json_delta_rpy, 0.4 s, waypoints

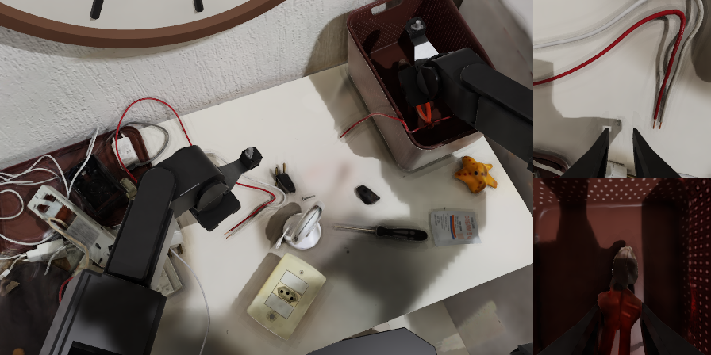R 692 -235 43, 45 -3 -89, 16 -98 11, 37. L 523 172 33, 2 -5 -100, -88 -47 0, 23. Base. Camera 237 136 834, 38 -7 -92, -19 -98 0

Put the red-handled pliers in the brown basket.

{"right": {"position": {"x": 4.5, "y": 10.4, "z": 2.1}, "rotation": {"roll": 0.5, "pitch": -0.2, "yaw": 0.3}, "grip": 0.00}, "left": {"position": {"x": 4.0, "y": 0.1, "z": 2.7}, "rotation": {"roll": 0.0, "pitch": -0.3, "yaw": 0.0}, "grip": 0.24}}
